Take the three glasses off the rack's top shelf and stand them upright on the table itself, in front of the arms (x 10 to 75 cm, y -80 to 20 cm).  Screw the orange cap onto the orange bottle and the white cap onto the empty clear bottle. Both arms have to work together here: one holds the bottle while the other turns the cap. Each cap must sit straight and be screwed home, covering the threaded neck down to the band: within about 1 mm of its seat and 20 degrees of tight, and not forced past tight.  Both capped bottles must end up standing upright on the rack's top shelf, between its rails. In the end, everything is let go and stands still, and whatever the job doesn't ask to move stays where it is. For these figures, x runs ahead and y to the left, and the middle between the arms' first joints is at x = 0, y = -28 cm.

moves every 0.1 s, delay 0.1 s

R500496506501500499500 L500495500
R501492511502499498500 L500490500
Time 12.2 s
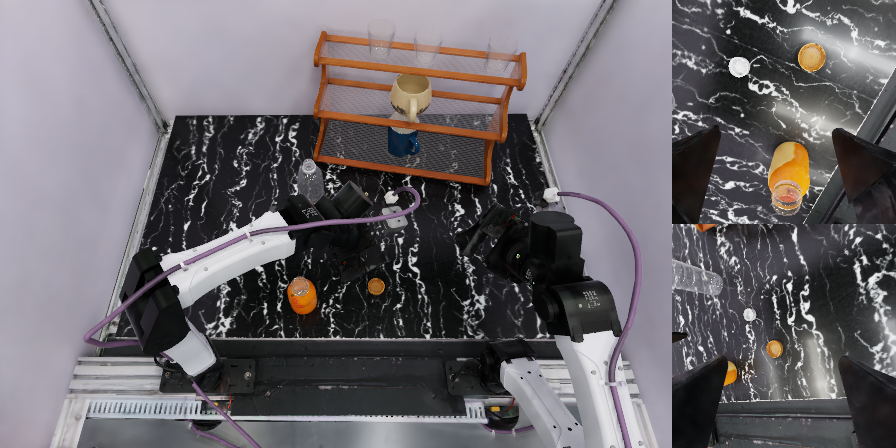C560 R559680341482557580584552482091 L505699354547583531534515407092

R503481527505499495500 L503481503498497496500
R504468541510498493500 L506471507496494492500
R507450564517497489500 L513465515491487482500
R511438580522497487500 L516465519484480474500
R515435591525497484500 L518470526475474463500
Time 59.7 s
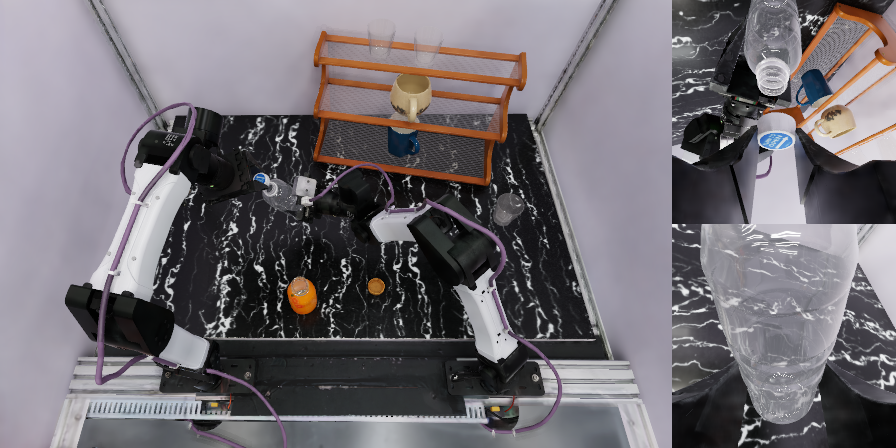C560 R465716393403509521516458589054 L457675376519592536480468593029

R499504499 L494508497497497501490
R499504499 L495508497496497501490
R499504499 L495508497496498501490
R499504499 L496507497496498500490
R499503499 L497507496497499500490
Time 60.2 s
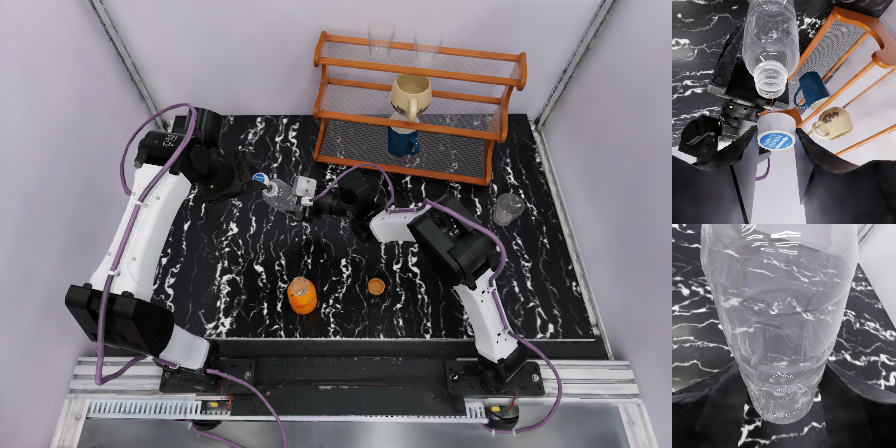C560 R465716393403509521515458589054 L457675376518592536478468592029

R499503499 L497506496497499500490
R499503499 L498504497
R499503500
R499503500
R500503500
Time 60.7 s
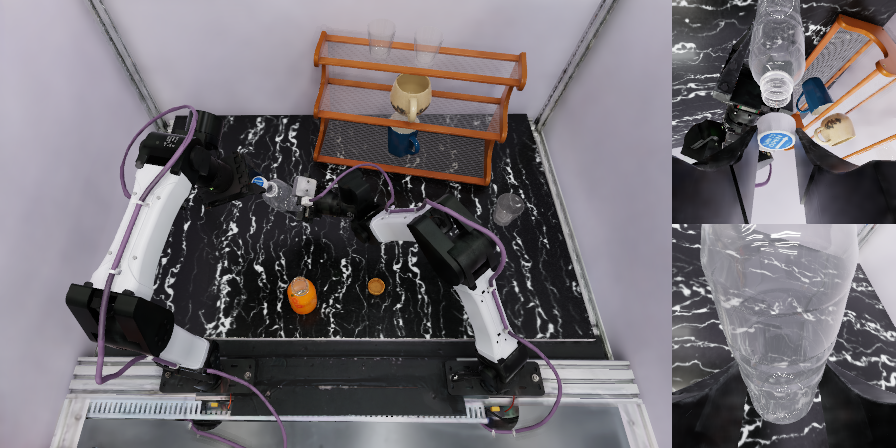C560 R465716393403509521515458589054 L456677375517593533478471593029

R500503500
R500503500
R500503500
R500503500
hold
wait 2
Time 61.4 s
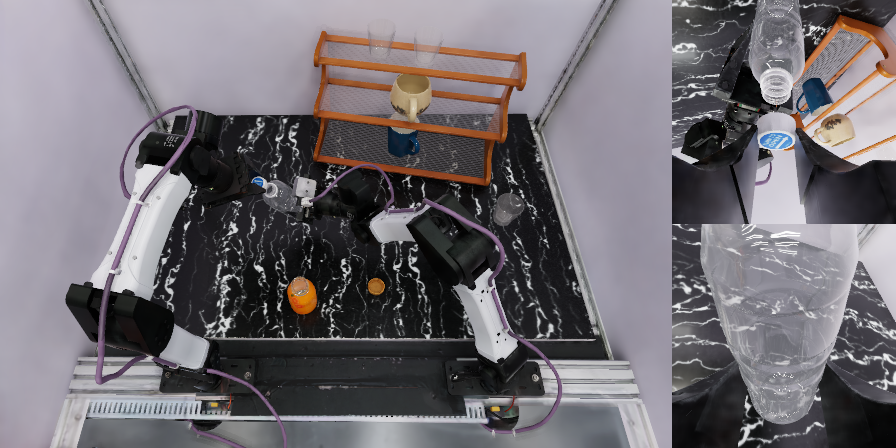C560 R465717393403510521515458590054 L456677375517593533477471593029

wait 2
L501502502500500500504
L502505503
L504512506
L505520509
L507525512
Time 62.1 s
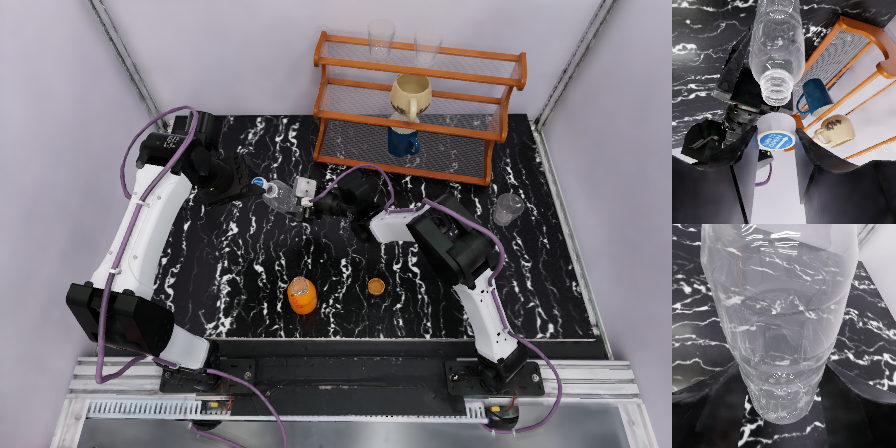C560 R465717393403510521515458590054 L456678375517593533477471593029

L507525514
L508521515
L508520514
L508515512
L507513510
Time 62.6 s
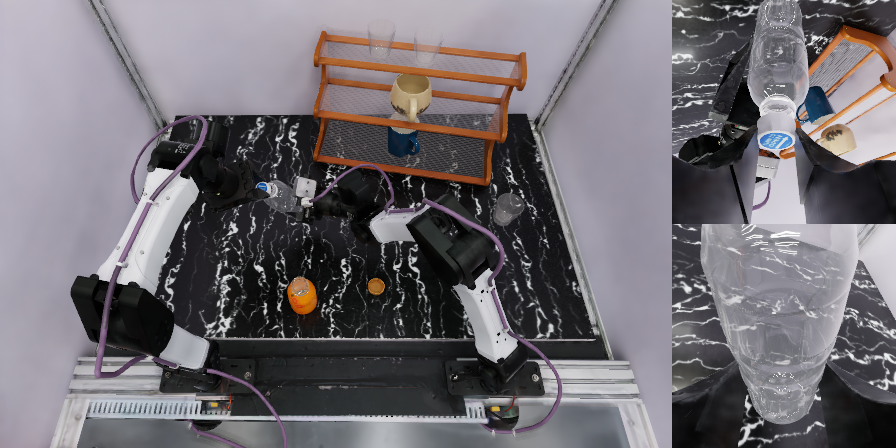C560 R465717393403510521515459590054 L456685378517593533476471593029

R499496500 L506512506
R500496500 L505512506
R499496500 L505511506500507504500
R499496500 L504511506501513507500
R500496500 L504510507504526512500
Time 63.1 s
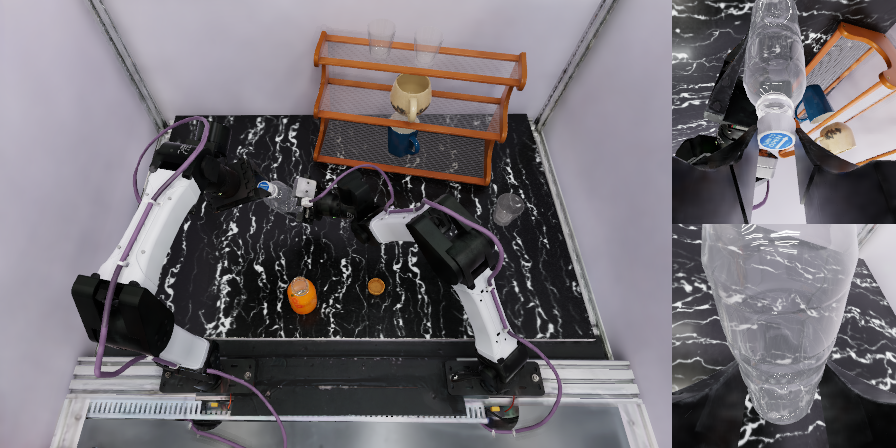C560 R465718393403510521515459590054 L457686379518592534478470593029

R499496500 L504509508506536517500
R499496500 L503507508507543520500
R500496500 L503504507508547521500
R500497500 L502503505509549522500
R500497501 L502503505509550522500
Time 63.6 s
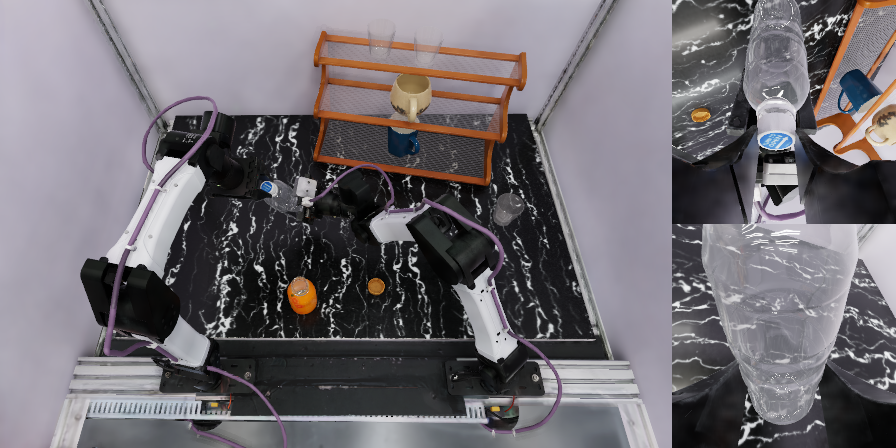C560 R465718393403510521515459590054 L457687381516593533520464591029

R500498500 L503503504510550522500
R500498500 L503503505510550522500
R500498500 L503503505510550522500
R500498500 L504503505510551522500
L504503504508545520500
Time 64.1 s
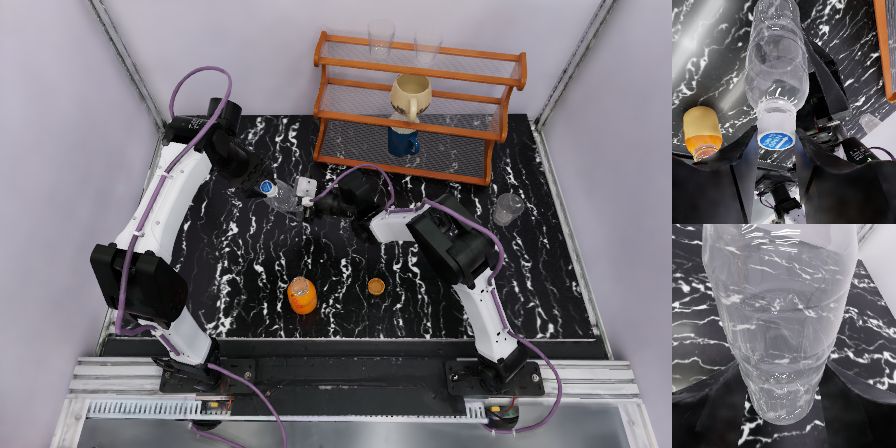C560 R465717393403510521515459590054 L456686382514593535575467557029

L503503504507538517500
L503503504505526512500
L502503504504517508500
L502503504502510505500
L502502504502507504500
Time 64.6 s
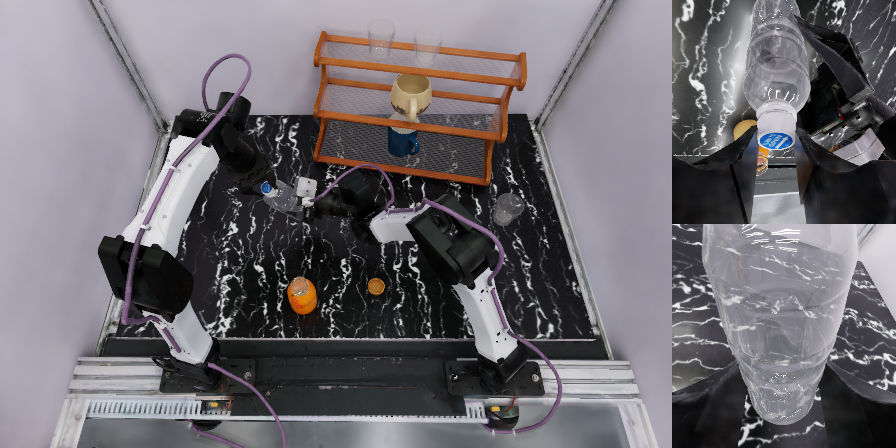C560 R465717393403510520515459590054 L456686383514592536591474532029

L502502504502506503500
L502502504501505503500
L502502505501504503500
L502502504
L502501503
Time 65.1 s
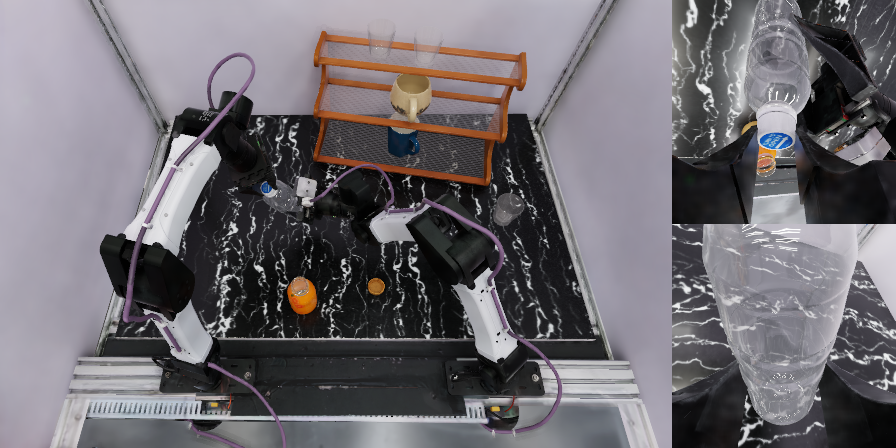C560 R465717393403510521515459590054 L456687383513593535593477527029

L502500502
L502499502
L502499502
L502499502
L502499502
L502499502
L502499502
L502499502
L501500502
hold
L501499501502508502508
L502499501504516506500
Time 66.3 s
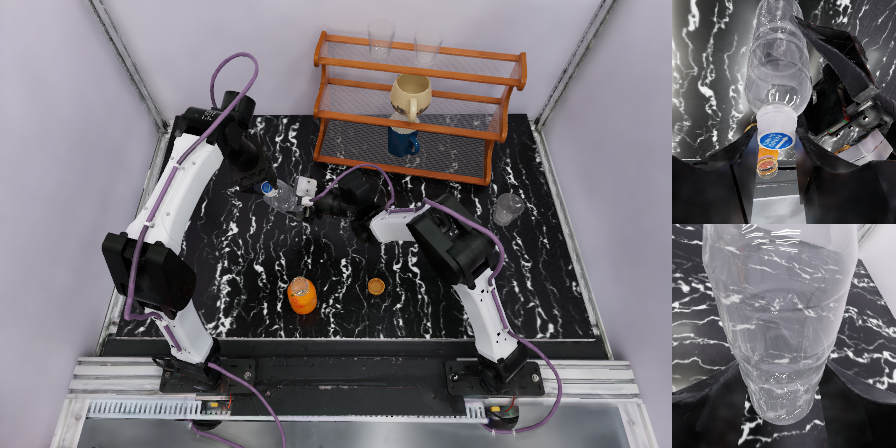C560 R465717393403510521515459590054 L456687384512592536594477526029

L503498500507533513500
L503498500509546519500
L503499499510556523500
R498501498 L502500497510560525500
R498501497 L501501495510562527500
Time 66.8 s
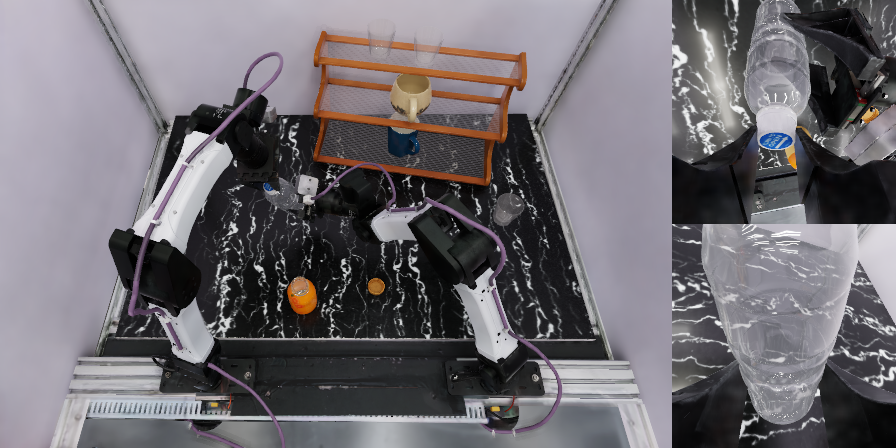C560 R466717394403510522516459590054 L458686386513591540597496478029

R497501497 L500501494510563527500
R498501497 L499501494510564527500
R498501497 L498502493510564528500
R497501497 L496502493509556524500
R497499498 L496500493508548521500
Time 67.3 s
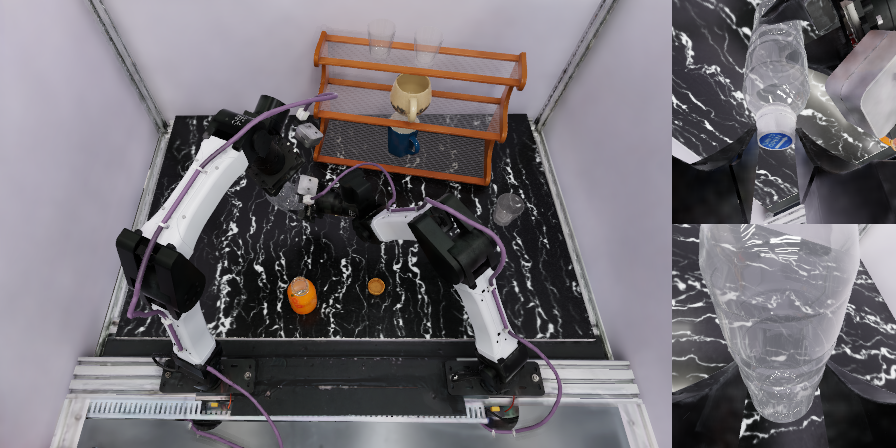C560 R466717394403511522516459590054 L461686387514590541556527421030

R498499498 L495499494505533514500
R498499499 L495499495503522509500
L495499496502513505500
L495499496501508503500
L495499495501506502500
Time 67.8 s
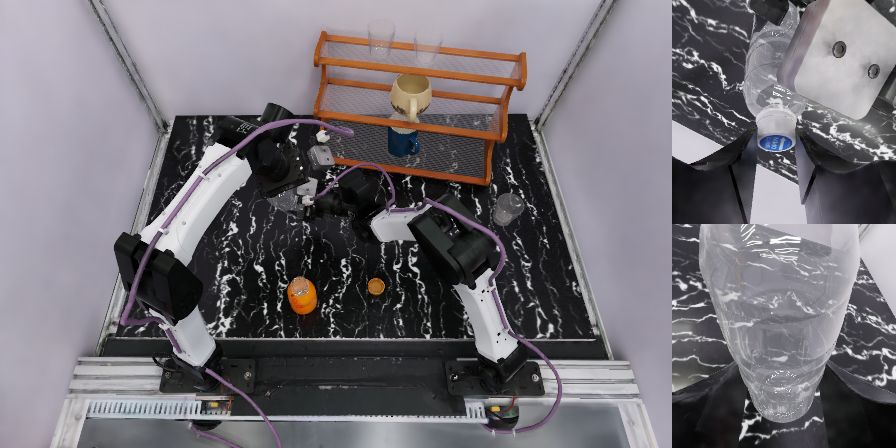C560 R466717394403511522516459590054 L462686387515590540531534411030

L495499495501504502500
L495499495501503501500
L496499497
L497500498
R502501502 L498501499
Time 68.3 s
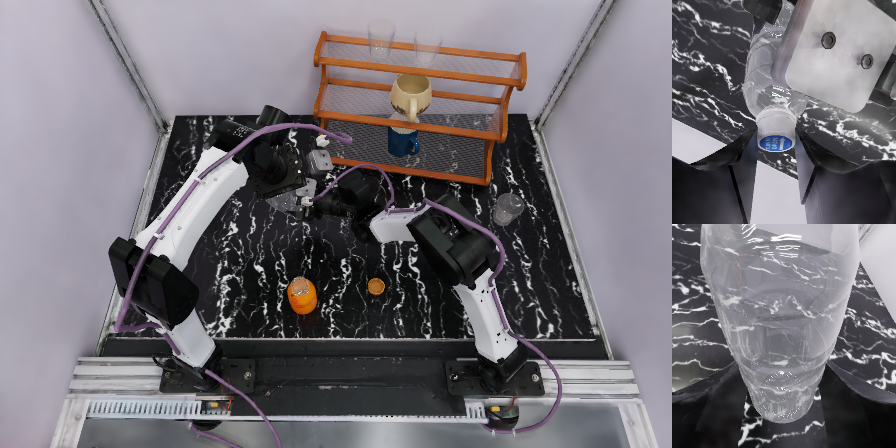C560 R465717393403510522516458590054 L461685386516590541527536411030

R502502501 L498502499
R502502501 L499502498
R502502501 L499502498
R502502501 L500502498
R502502502 L499502499
R502502502 L500502499
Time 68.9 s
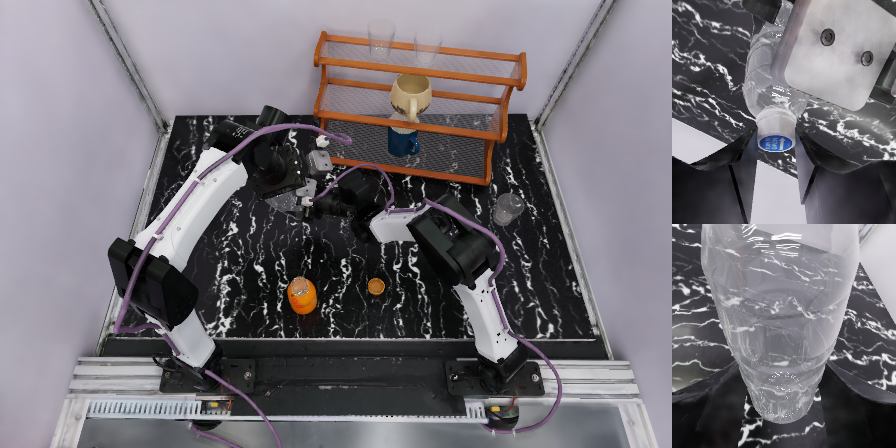C560 R465717393403509521515458590054 L461685385516590541527536411029

R501502501
R500502500 L500502499
R500502500
R500502501
R501502501
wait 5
L500501499499500500521
L500501499499500500521
L500500500499500500517
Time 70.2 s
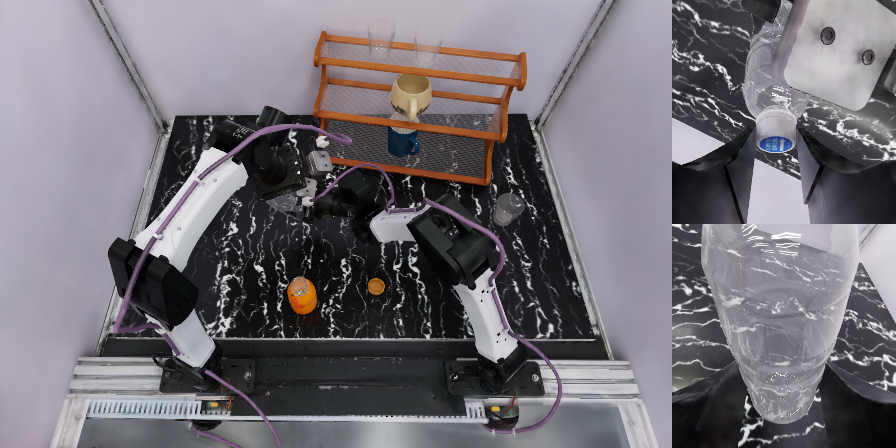C560 R465716392402509520514458590054 L461685385516590541526536410041

R501502502
R501503502
R501503502
R501503502
R501503502 L501494499
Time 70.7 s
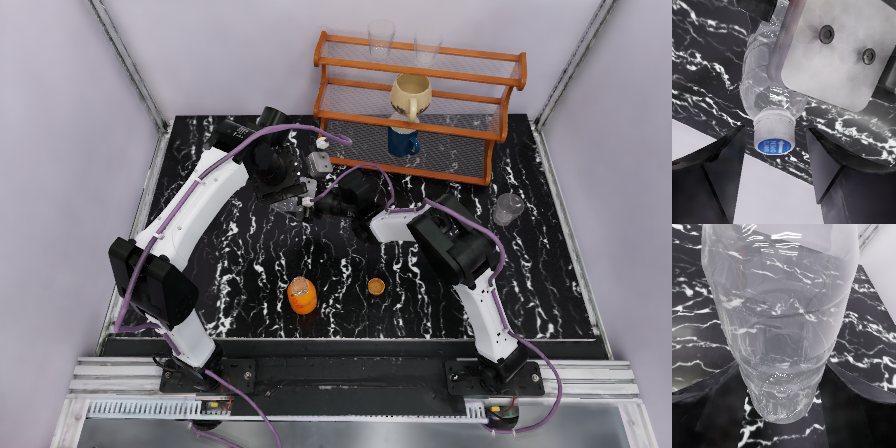C560 R465716392402509520514458590054 L461686385516591539526535410050

R501503502 L500487498
R501502502 L498474493
R501502501 L496464489
R504497505499502499490 L494459484
R506493508499503500490 L492460480
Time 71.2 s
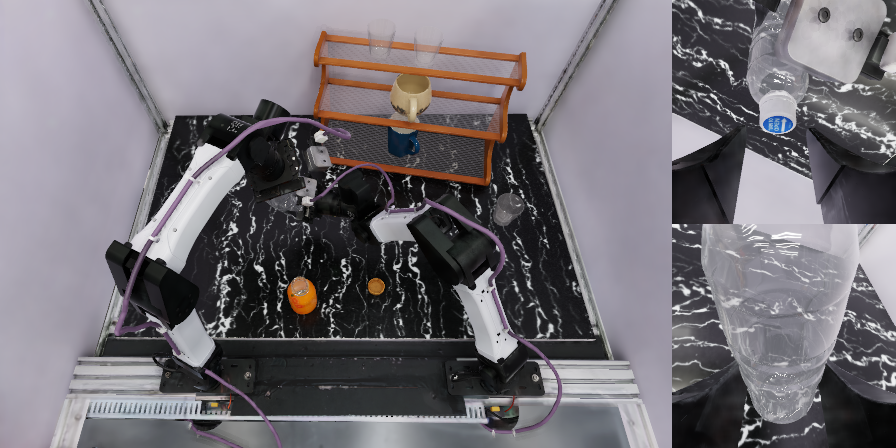C560 R465716393403509521515458589054 L460677383517589542527537411050

R515479517498507500490 L491471481
R523465526497510501490 L492481483497499502500
R538444537497515502490 L495493488497499502500
R547419544497519504490 L497498492497500502500
R554400543499521506490 L499499496
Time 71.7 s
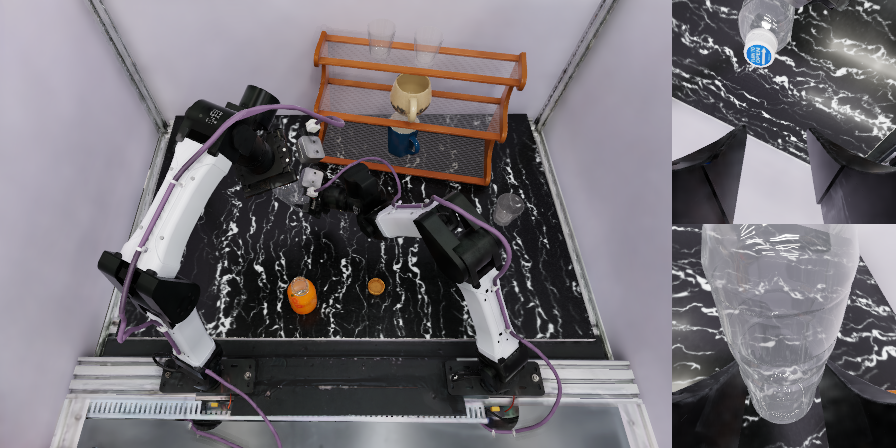C560 R472715399406514530523462590054 L458669379516590541527536411050

R558395539499521507490 L500498498
R563403529497521507490 L501497500
R566415523494521506490 L501497500
R569423515492522506490 L501497500
R571424509492522506490 L501498500
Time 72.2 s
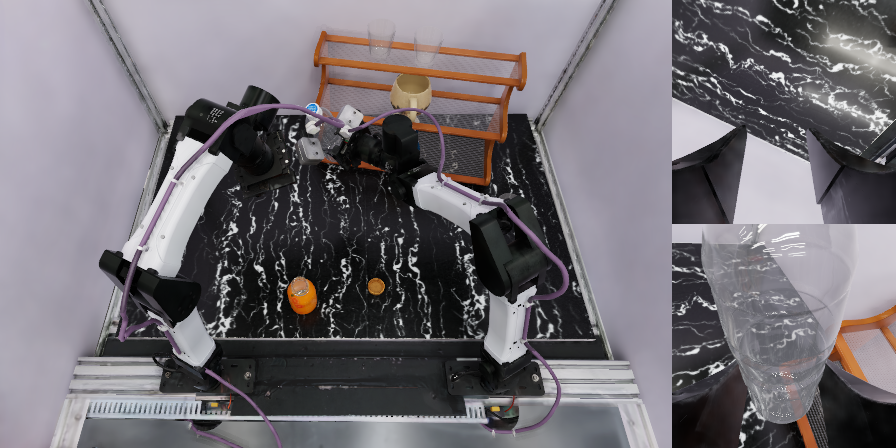C560 R497680415418508556551465579054 L457669378516591539527534410050

R575424502493522507490 L501498500
R577424497494523507490 L500498500
R580432499494525508490
R581442502494526509490
R584456510494528510490
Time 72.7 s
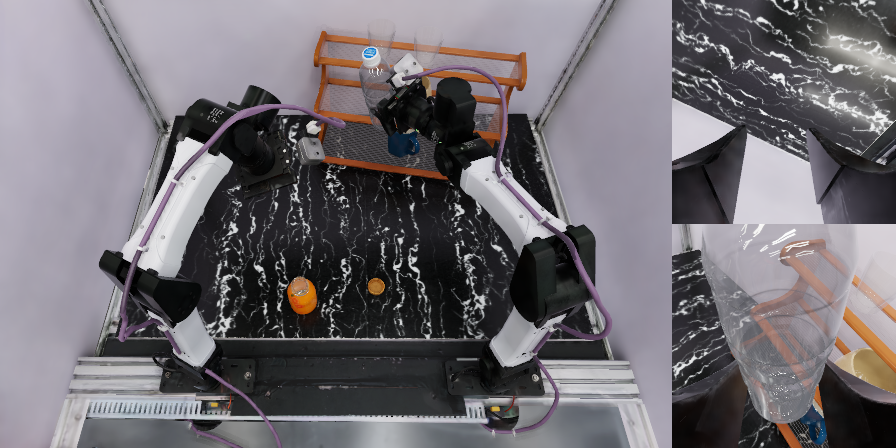C560 R525656417438505578574473561054 L458668378516590539527535410050

R588467517494530511490
R592473519495532512490
R594472519497533513490
R592472517500533514490
R590474516501532514490
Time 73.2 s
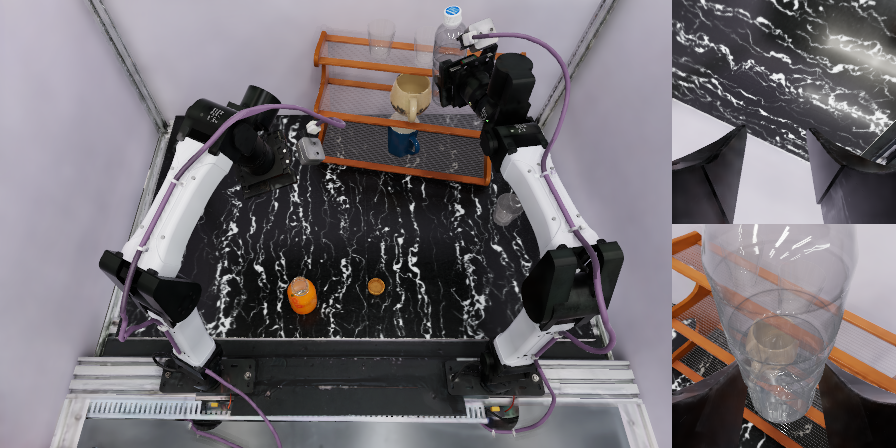C560 R559646425473505596595485527054 L458668378516590539527535410050

R577482524501527512490
R566491532500523511490
R545499544499516508490
R530505551499510507490
R516507551499506505490
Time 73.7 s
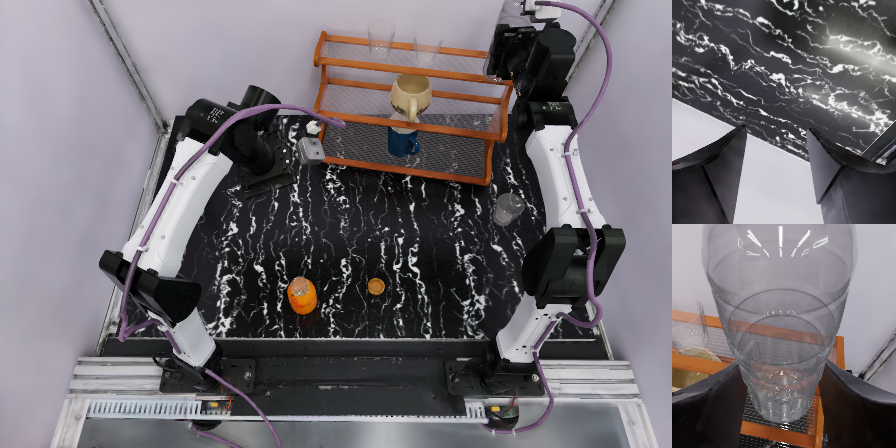C560 R582643440501501600600494499054 L458668378516590539527535410050

R509509547499503503490
R507510535500502502490
R505508524
R503509512
R503506506
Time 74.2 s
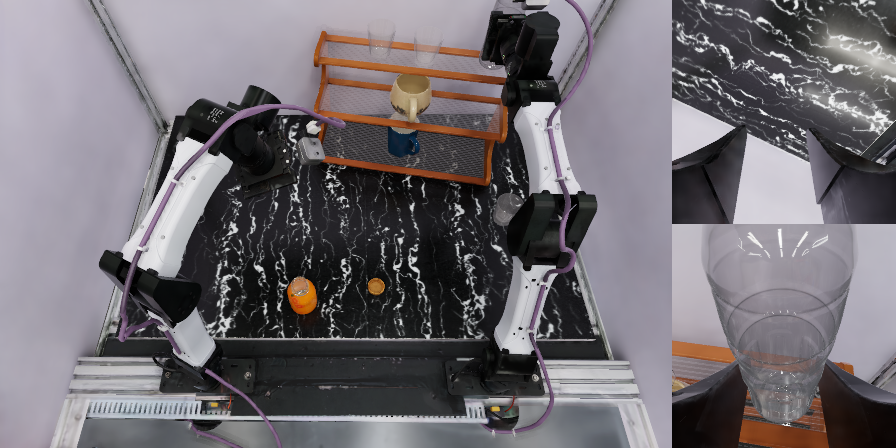C560 R584650455503504600600496498054 L458668378516590539527535410050

R503502502503501502490
R503504500503501502490
R502503499503500502490
R502501498
R502501496
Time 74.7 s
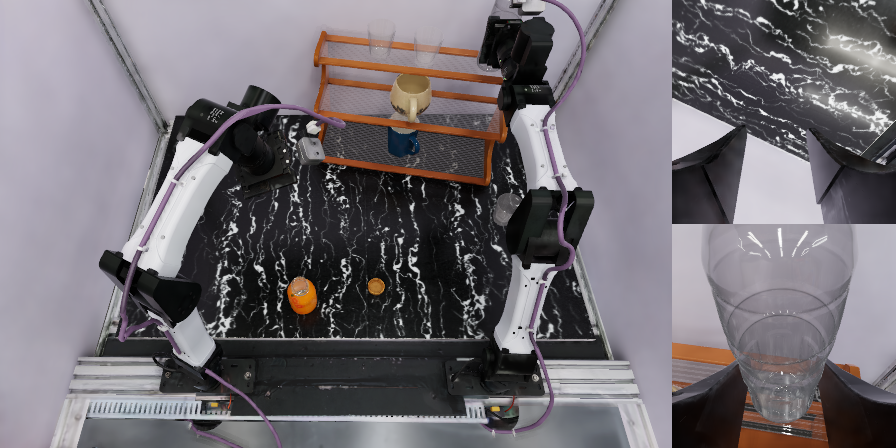C560 R584653457503501600600496497054 L458668378516590539527535410050

R502501495
R503501495
R503501495
R503501494
R503501495
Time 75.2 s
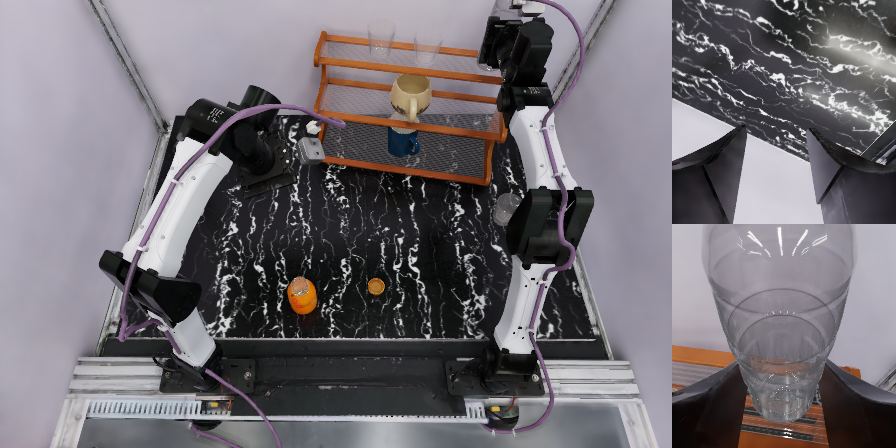C560 R584653457503500600600497497054 L458668378516590539527535410050

R502500495
R501501496
R500501497
R500500498
hold
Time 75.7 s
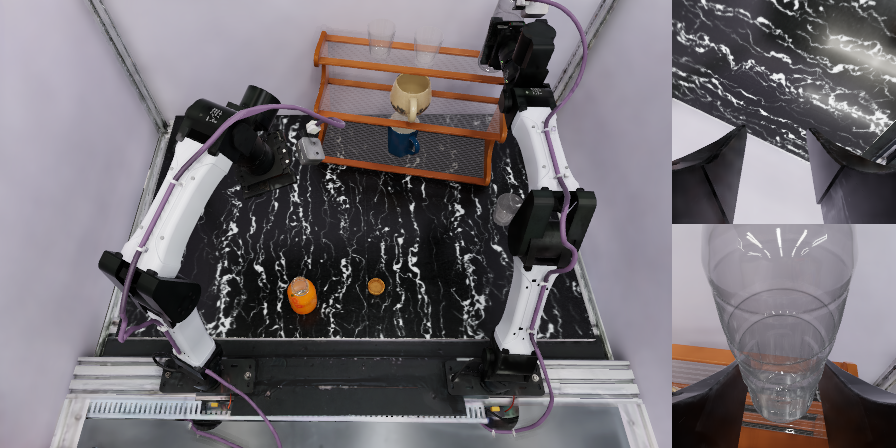C560 R585653456504501600600498496054 L458668378516590540527535410050

hold
hold
R499500500499500499537
R499500500499500499537
R499500500499500500532
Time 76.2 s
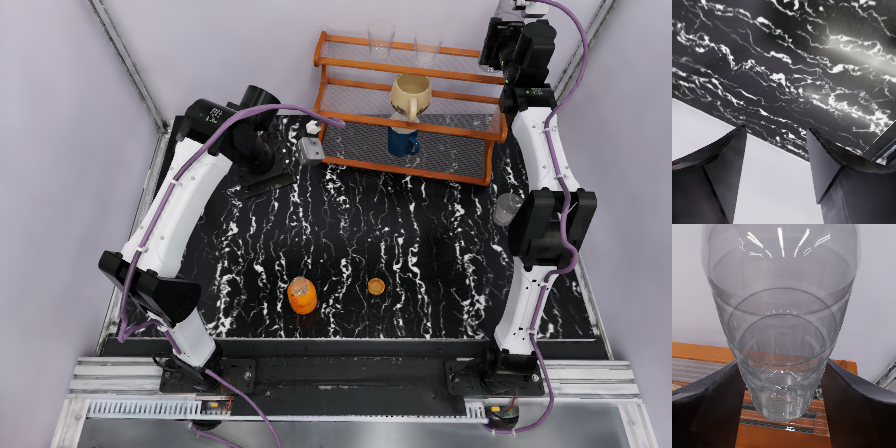C560 R585656455504505600600498496087 L458668378516590540527535410050

R499491501503500499500
R499486502505500499500
R499485503506500499500
R499486503506500499500
R499487499505500499500
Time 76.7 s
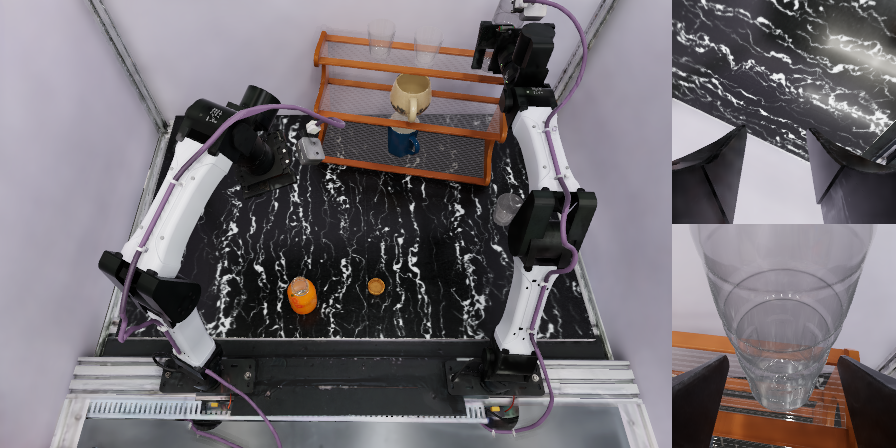C560 R585656455504506600600498496089 L458668378516590540527535410050

R499490496504500500500
R499491485
R498491475
R490492460501499500500
R483488452502498500500
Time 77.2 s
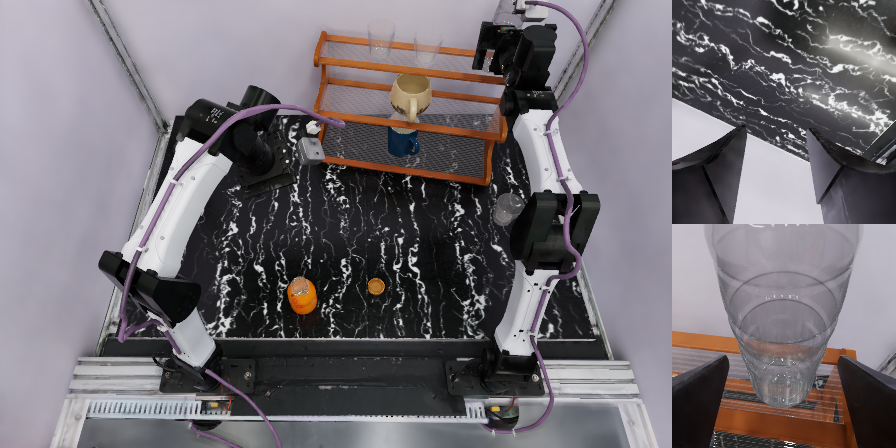C560 R585655450504505600600498497089 L458668378516590540527535410050

R467492454503494500500
R453498462503491500500
R434511482503488500500
R425524499501486500500
R430530515499487500500
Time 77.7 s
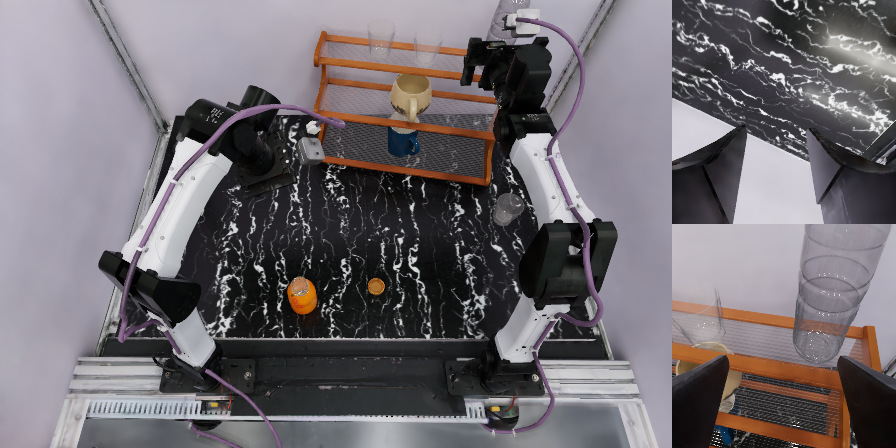C560 R567650437492499600600497508089 L458668378516590540527535410050

R439533524498489500500
R458536527496493500500
R470531524497495500500
R483519514498497500500
R490507507
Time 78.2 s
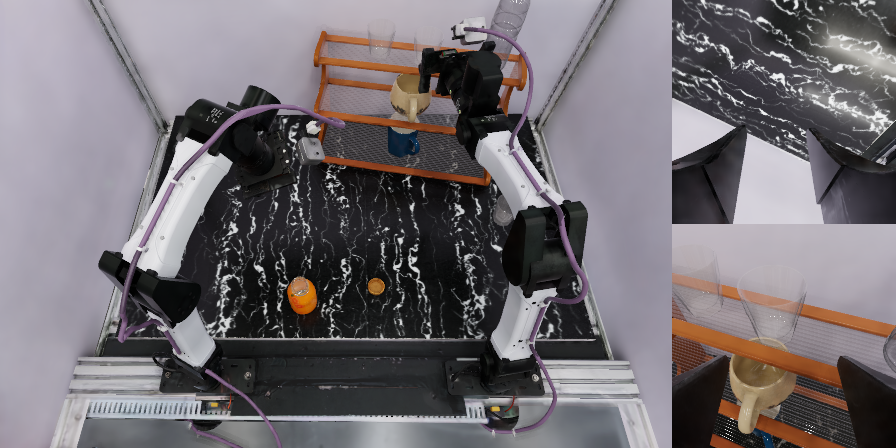C560 R551659443482501598598497518089 L458668378516590540527535410050

R493503505
R494506505
R494510504
R493511504
R494511504
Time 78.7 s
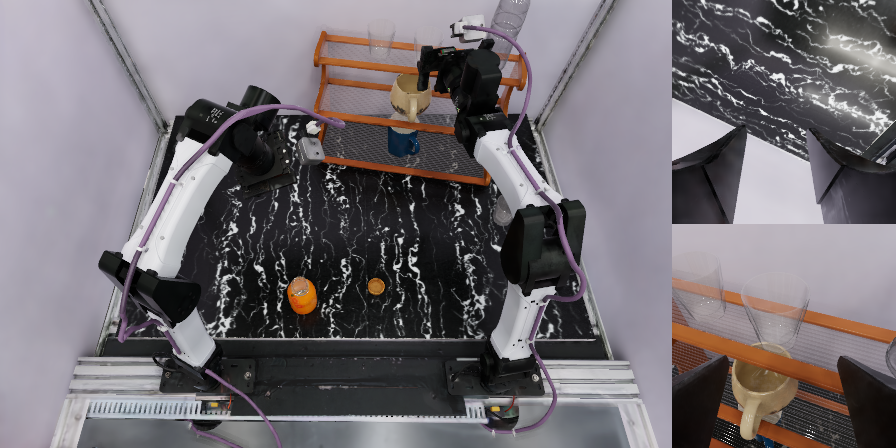C560 R551657444482499598598497518089 L458668378516590540527535410050

R495511503
R497507502
R499502500
hold
hold
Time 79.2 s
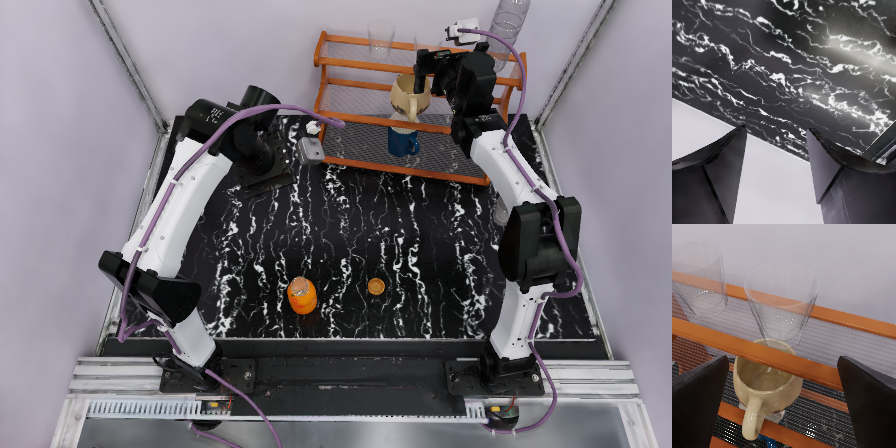C560 R549660444481501598598497519089 L458668378516590540527535410050

R499498502
R499496505
R497495514
R495497521
R494505527
R494514530495500499500
R495519528494500499500
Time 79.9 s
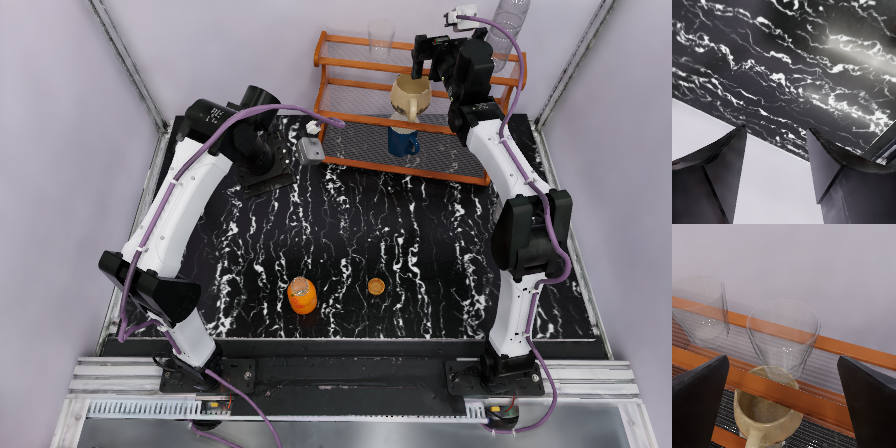C560 R548655452481495598598497519089 L458668378516590540527535410050

R495519525494500499500
R497517516494500499500
R498513510495500499500
R499511503495500499500
R500508500496500499500
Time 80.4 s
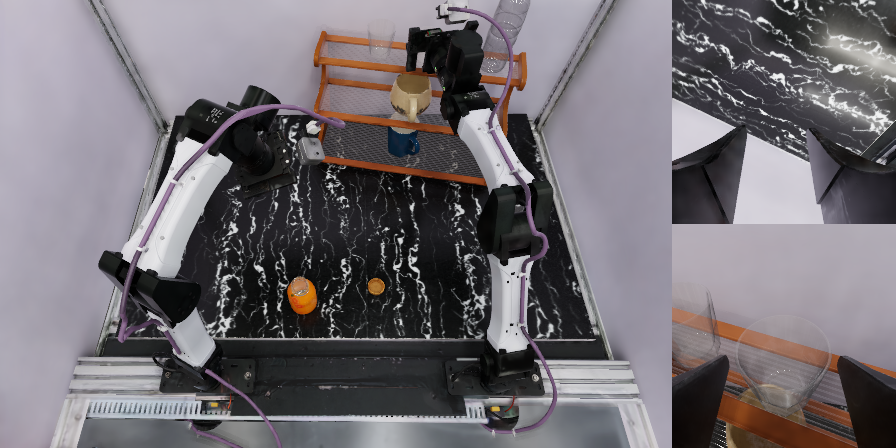C560 R546658461481497598598498519089 L458668378516590540527535410050

R500508499496500499500
R500508500496500499500
R500508500496500499500
R500508500496500499500
R500509500497500499500
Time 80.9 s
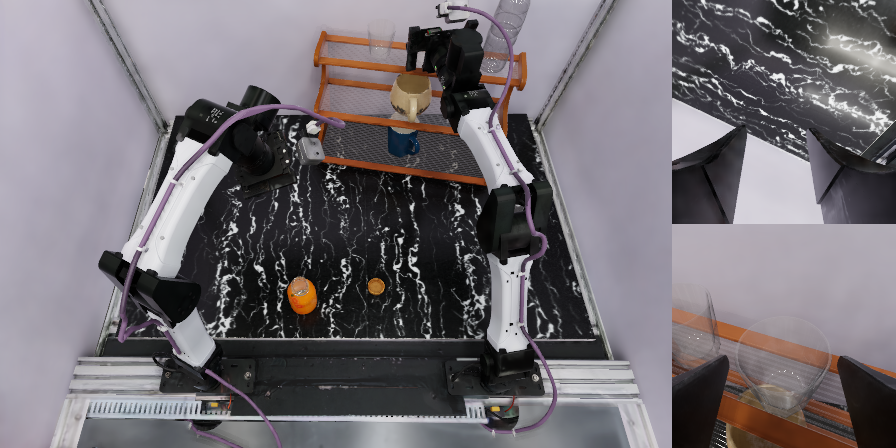C560 R546658461481498598598498519089 L458668378516590540527535410050

R500508500
R500506500
R500505500
R500504500
R500504500
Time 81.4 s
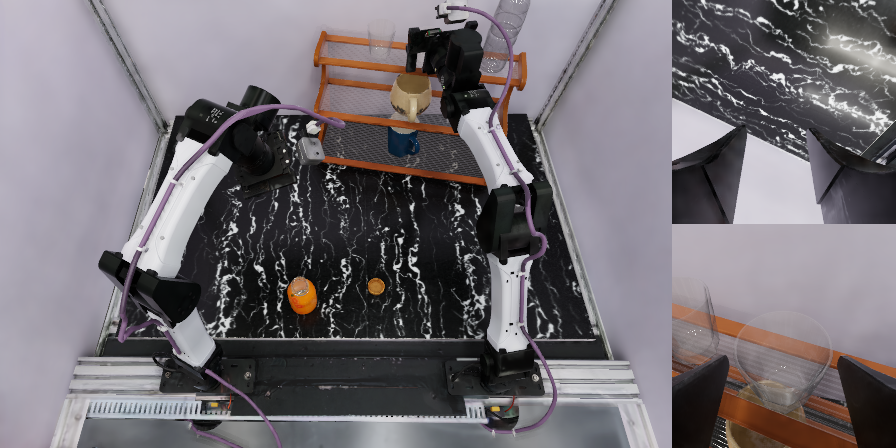C560 R546659460481500598598498519089 L458668378516590540527535410050

R500504500
R500504500
R500504500
R500503500
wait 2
R500497500
R500497500
R500497500
R500497500
R500498500
R500497500
R500498500
R500497500500500500460
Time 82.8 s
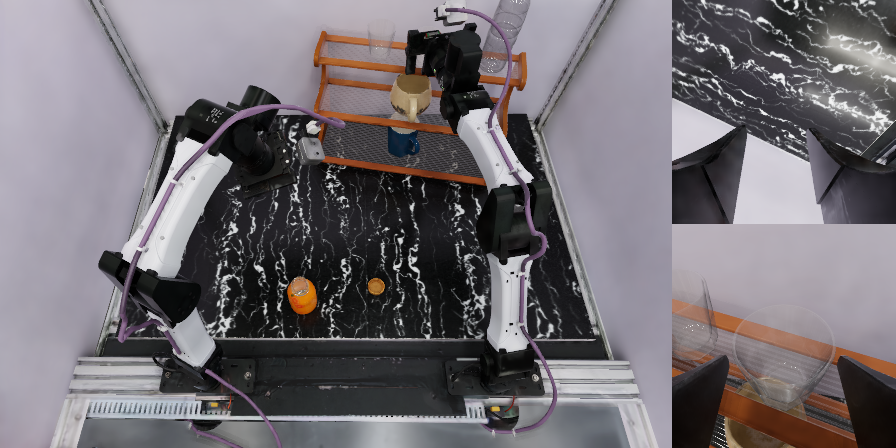C560 R546661460480501598598497520089 L458668378516590540527535410050

R500498500500500500460
R500497500500501500460
R500498500500500500470
R500498500500500500470
R500498500500500500470
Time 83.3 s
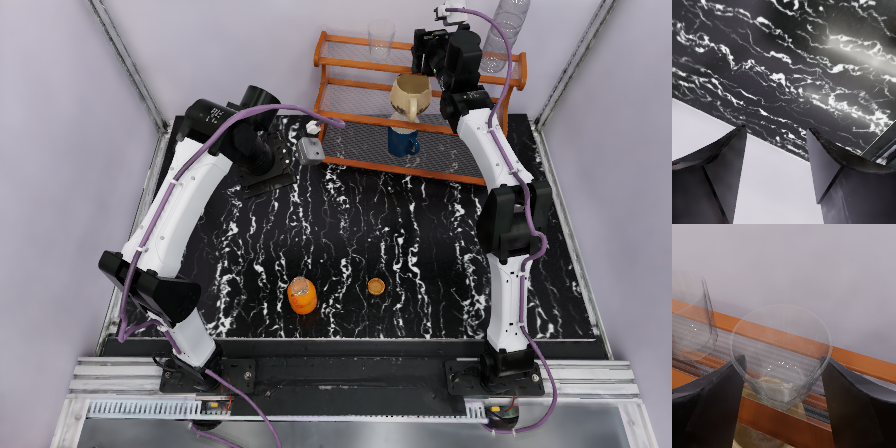C560 R546661460481501598598497519061 L458668378516590540527535410050

R500495500
R500491500501500501490
R500482499502500501490
R500473499504500501490
R501462498506500501490
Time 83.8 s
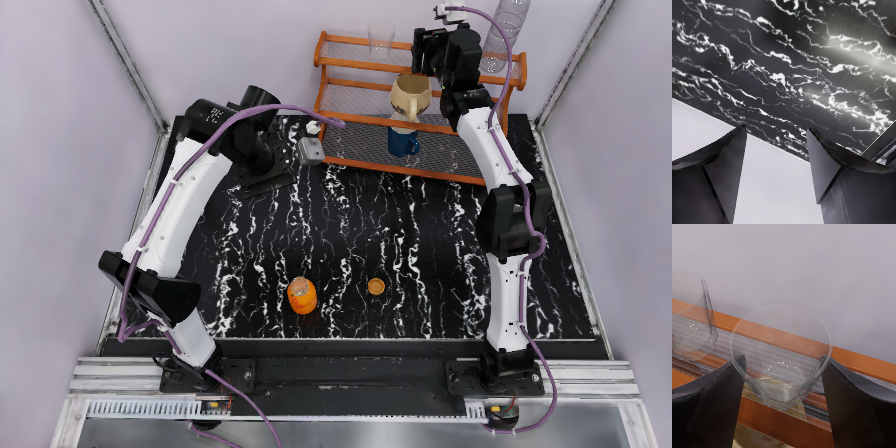C560 R546660461481502598598497520061 L458668378516590540527535410050

R501454496507500502490
R502455492507501502490
R503461489506501501490
R504472483504501501490
R506475477
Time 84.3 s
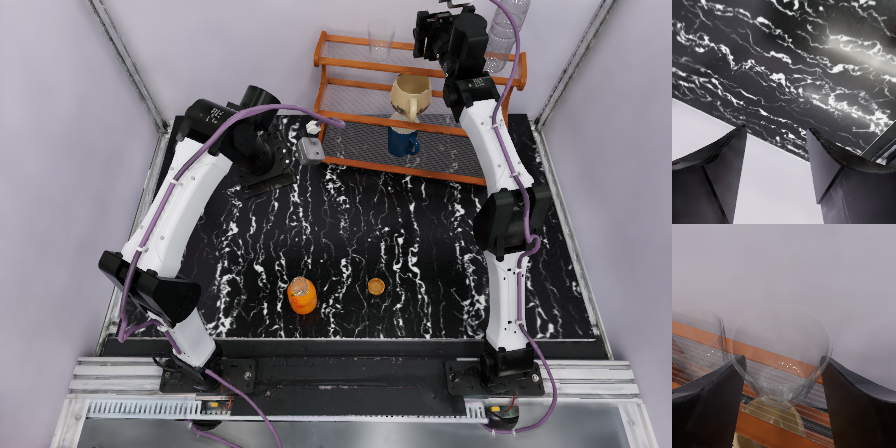C560 R546650460480497598598497520061 L458668378516590540527535410050

R509471466504501501490
R512460455507501502490
R514447443511501503490
R515438438515501503490
R515447436515505504490
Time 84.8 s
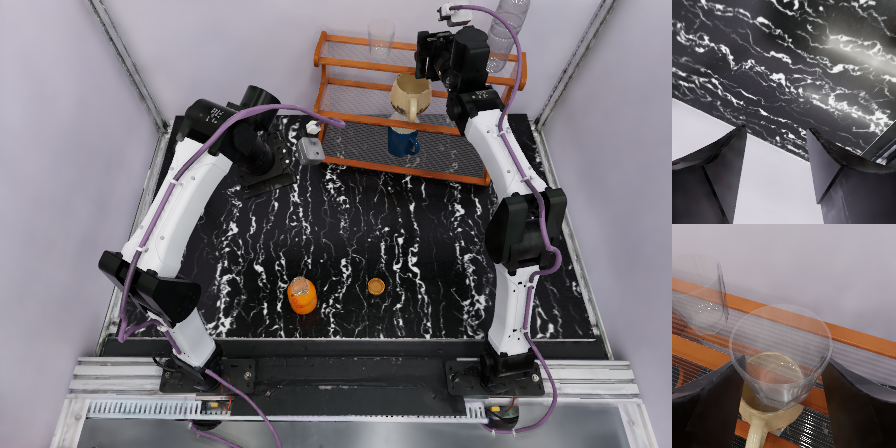C560 R547657449480508598598497520061 L458668378516590540527535410050

R515461437514508504490
R514486440512515503490
R515506443510521503490
R520521443508528503490
R527528442508533503490
